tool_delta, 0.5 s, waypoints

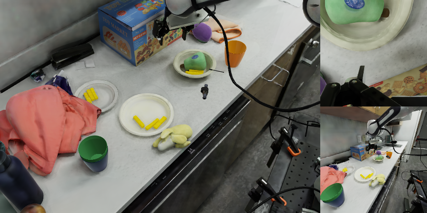R 37 724 925, -5 100 6, -94 -3 -35, 88. Camera 802, -1 77 64, 100 1 0

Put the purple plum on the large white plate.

R427340491504509504499
